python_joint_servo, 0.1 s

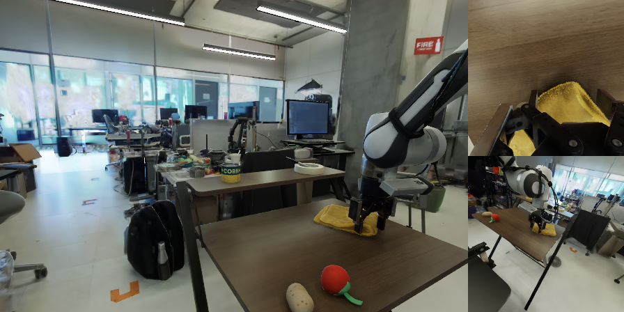R joints -5 57 -2 -89 2 147 -1, 681 -84 16, 1 0 -100, 14 99 0, 81. Camera 275 550 345, 90 -41 -17, -41 -91 2
arm.servo_j([-0.093, 0.992, -0.041, -1.547, 0.038, 2.559, -0.014])
arm.gripper.move(0.081)

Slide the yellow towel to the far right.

arm.servo_j([-0.091, 0.854, -0.043, -1.625, 0.033, 2.488, -0.028])
arm.gripper.move(0.080)
